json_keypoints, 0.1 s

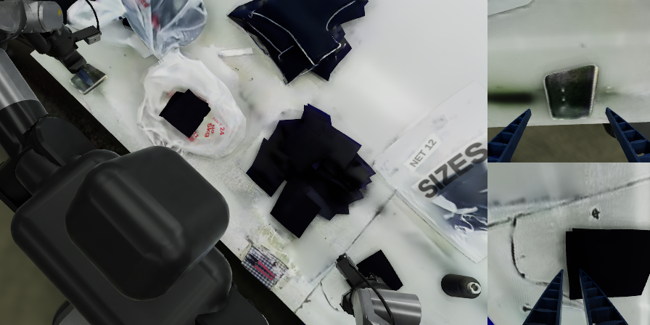R 267 -427 27, 8 -2 -100, 97 -21 8, 21. L 171 616 53, 0 0 -100, -2 -100 0, 100. Camera 110 -144 1150, 18 17 -97, 69 -72 0
{"right": {"points": [257.4, -424.7, 146.9, 247.0, -422.6, 25.6, 286.9, -431.3, 29.0]}, "left": {"points": [171.1, 615.6, 172.7, 170.1, 555.7, 52.5, 172.8, 676.1, 52.8]}}

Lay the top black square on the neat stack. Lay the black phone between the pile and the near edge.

{"right": {"points": [257.5, -425.0, 161.6, 246.8, -422.8, 40.3, 287.7, -431.6, 43.8]}, "left": {"points": [170.9, 615.6, 172.7, 170.1, 555.4, 52.5, 172.6, 676.4, 52.8]}}
